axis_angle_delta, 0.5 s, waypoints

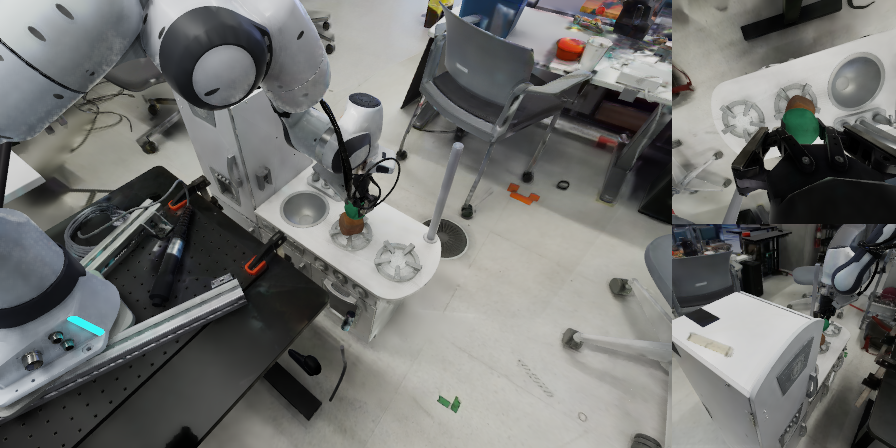R 634 -97 139, -1 2 -100, 20 98 2, 54. Camera 101 -501 900, 47 41 -78, 67 -74 0

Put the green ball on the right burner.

position: 1.3 -13.5 -2.3; rotation: -0.04 -0.03 1.00 21.5; gripper: 1.4
